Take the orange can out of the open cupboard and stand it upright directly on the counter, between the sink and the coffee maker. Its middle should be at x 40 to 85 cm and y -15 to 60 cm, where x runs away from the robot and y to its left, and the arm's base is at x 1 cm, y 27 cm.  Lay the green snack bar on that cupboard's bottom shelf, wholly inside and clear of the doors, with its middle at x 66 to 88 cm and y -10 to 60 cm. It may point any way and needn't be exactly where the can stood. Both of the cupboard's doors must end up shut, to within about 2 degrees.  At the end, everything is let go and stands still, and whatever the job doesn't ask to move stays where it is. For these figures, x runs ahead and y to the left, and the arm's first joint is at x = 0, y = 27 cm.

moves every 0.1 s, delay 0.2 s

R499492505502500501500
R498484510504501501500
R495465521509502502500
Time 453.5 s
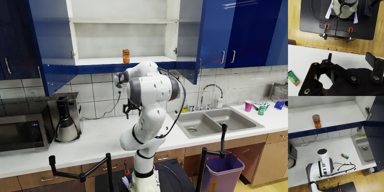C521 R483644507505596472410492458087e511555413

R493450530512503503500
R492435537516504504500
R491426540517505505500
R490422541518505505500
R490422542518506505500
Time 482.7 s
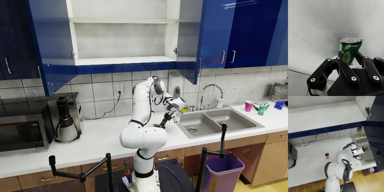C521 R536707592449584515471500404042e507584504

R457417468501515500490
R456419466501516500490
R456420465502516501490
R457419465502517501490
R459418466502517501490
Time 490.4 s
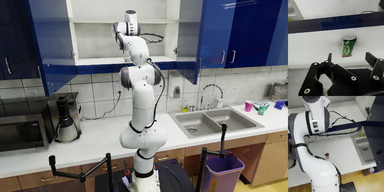C521 R470543595489582557402500481087e497553458

R561507418512504500500
R560509418512504500500
R559509419513504500500
R558508420513504500500
R557507422513504500500
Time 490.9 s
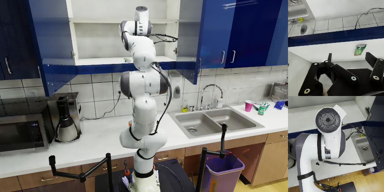C521 R494534567495573568401502490087e502552422

R556506423514504499500
R556505425514504499500
R556504426514504498500
R557504428514504497500
R557503429514504497500
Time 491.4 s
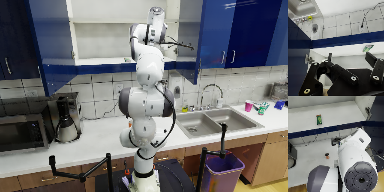C521 R516531541498562578400501497087e504563395

R557503430514504497500
R557502432513505497500
R558501434513505497500
R564501443514505497500
R569502450514505497500
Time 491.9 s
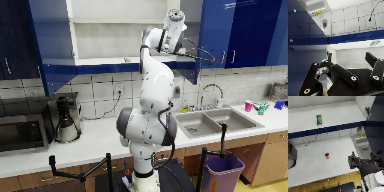C521 R536528517503551586400500503087e504577378

R571504466514505497500
R571505479513505497500
R563506494511504497500
R555505503509503497500
R542505509507502497500
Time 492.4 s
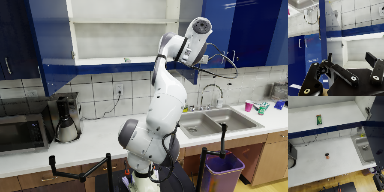C521 R563525498510536593401498511087e506588370

R534504512505502496500
R523503511504501496500
R516503510502501496500
R510503508501501497500
R507503506501500497500
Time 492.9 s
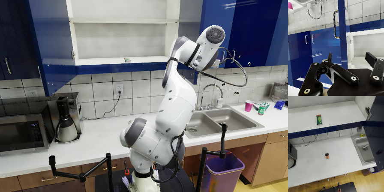C521 R579526498513527595401497515087e511588370

R506503505501500497500
R506503505501500497500
R506503505501500497500
R506503505501500497500
R504503505
R502503504
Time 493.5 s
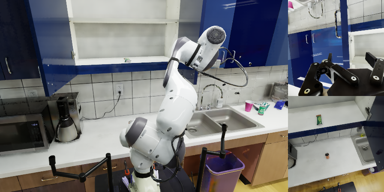C521 R580526499514527595401498515087e512588370

R500502502
hold
R499501499
R499501498
R499501498
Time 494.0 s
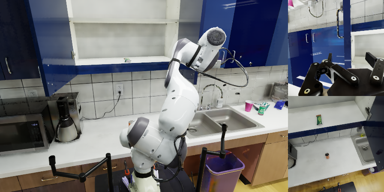C521 R581526500514526596401500515087e513588370

R499501498
R499500498
R499501498
R499501498
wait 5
R499500510
R498500519
R497499532
R496498543
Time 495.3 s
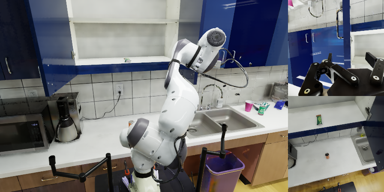C521 R581527500514526596401500515087e513589370

R491496546
R486495545
R471494530500500501500
R459494516500499502500
R442495505500497502500
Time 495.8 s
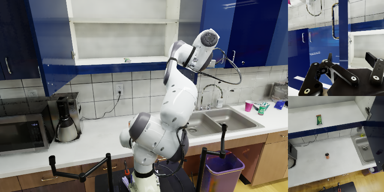C521 R579528511514526596401501514087e515585373

R429496499501496502500
R416498500501494502500
R410500502500492503500
R410502507500492503500
R412503512500492504500
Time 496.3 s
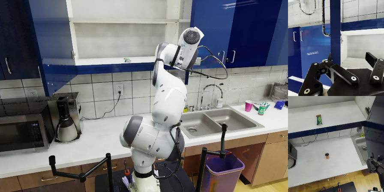C521 R560526516512526596401503512087e510585372

R415503518500492504500
R417502523500492504500
R420501529500492504500
R421500535500491504500
R424498543500491504500
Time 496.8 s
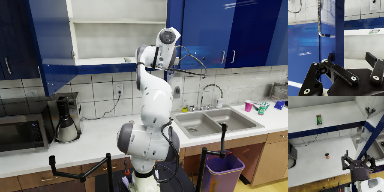C521 R526527520503526597400503502087e506587370

R425498549500491504500
R428497556500491504500
R431497560499491505500
R436497565499491505500
R439495568498492505500
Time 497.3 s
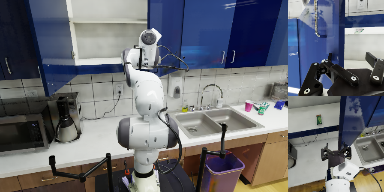C521 R500528534494525597400504493087e505580376

R446493568498492504500
R452491567498493504500
R459490563498493504500
R464490559499494505500
R469490553499494505500
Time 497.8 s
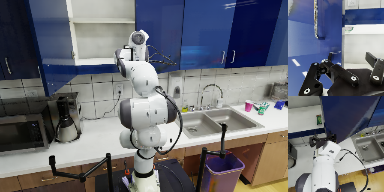C521 R481529554486526596401504484087e505566390

R473490549499495504500
R477490542499495504500
R480490538499496504500
R483491533500496503500
R485492530500496503500
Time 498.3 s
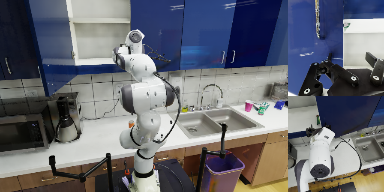C521 R472529569481526595402503480087e505558404

R487492526500496503500
R489493524499496503500
R491493520499497502500
R492493517499497502500
R493494513500498502500
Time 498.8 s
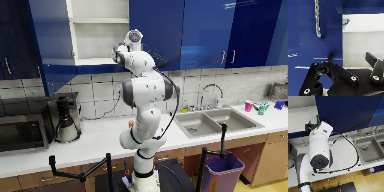C521 R469528577479526594403502477087e504555412

R494494510500498502500
R494495508500498502500
R495495507499498502500
R495495507499498502500
R495496507
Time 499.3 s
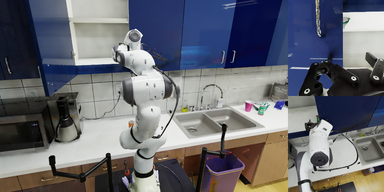C521 R468528579478526594403502477087e504554414

R497498506
R498500503
hold
hold
R501501497
